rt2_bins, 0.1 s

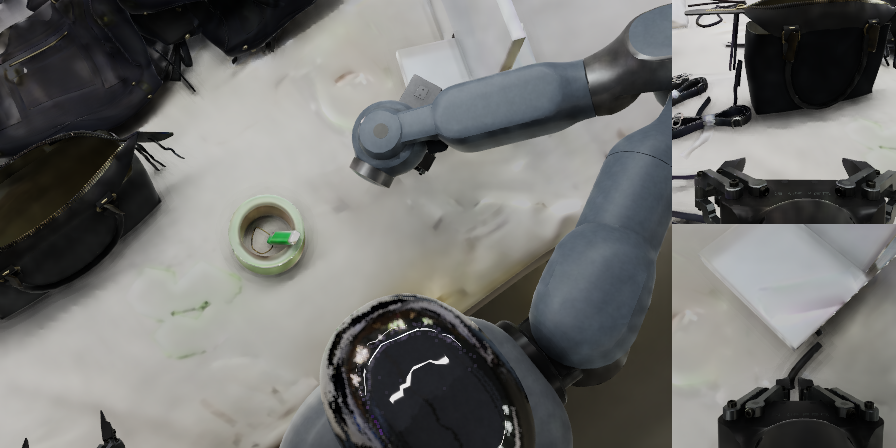R 360 -301 26, 13 -28 -95, -91 -41 0, 9. L 301 331 112, 79 -22 -57, -26 -96 1, 103. Camera 5 94 1455, 22 -16 -96, -58 -81 0

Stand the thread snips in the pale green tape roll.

0 122 135 133 136 126 131 255 128 128 128 128 128 128 0
